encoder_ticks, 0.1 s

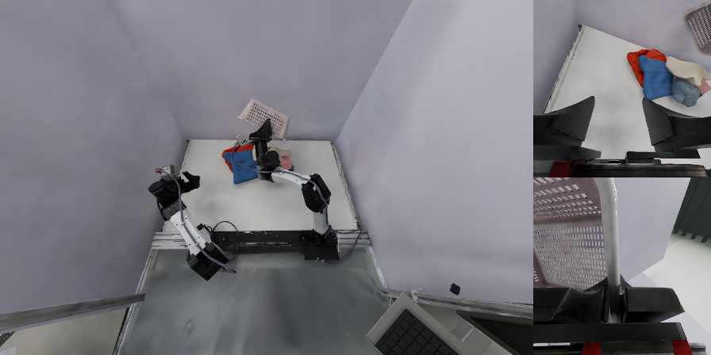R joints 48 114 87 68 33 -112, 432 -9 448, 83 9 56, -54 -13 83, 11. L joints 42 41 36 -17 42 -5, 258 380 229, 96 -4 -27, 5 -94 33, 88. Camera -178 16 957, 52 -3 -85, -2 -100 3
2591,3347,3036,2826,2426,769,11,2529,2520,2459,1858,2527,1990,88

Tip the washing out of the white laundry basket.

2592,3346,3035,2830,2433,774,0,2529,2520,2459,1858,2527,1990,88
